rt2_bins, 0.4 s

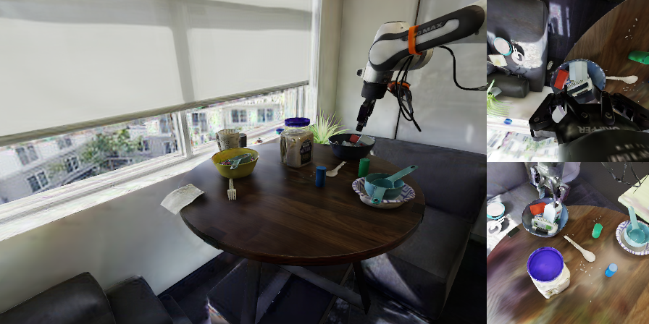R 641 -309 120, 19 -2 -98, -16 99 -5, 63. Camera 295 642 374, 68 -63 -37, -70 -71 -7

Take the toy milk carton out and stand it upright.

0 129 128 121 128 127 129 71
